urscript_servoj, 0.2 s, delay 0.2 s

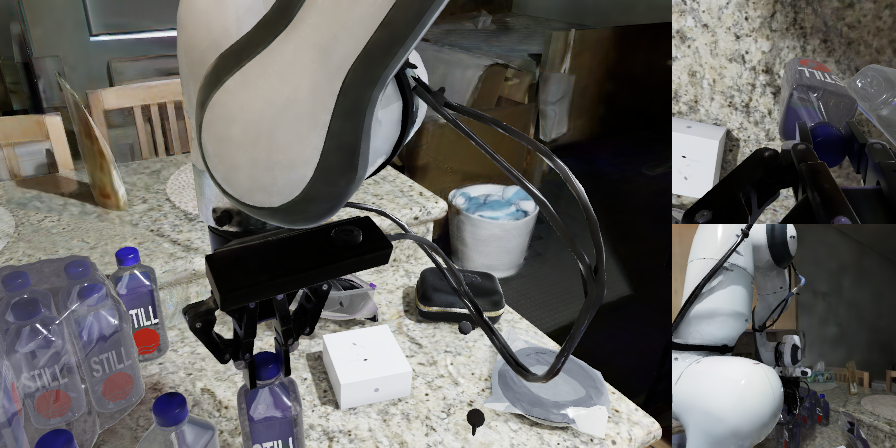R joints 18 8 16 -140 -3 146 39, 396 276 180, -3 0 -100, 2 100 0, 30. Camera 24 405 541, 77 -43 -47, -48 -88 0
servoj([0.3117, 0.1318, 0.2833, -2.4354, -0.0530, 2.5515, 0.6736])
rq_move(168)

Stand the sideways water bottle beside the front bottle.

servoj([0.3179, 0.1346, 0.2692, -2.4764, -0.0891, 2.6204, 0.7245])
rq_move(254)
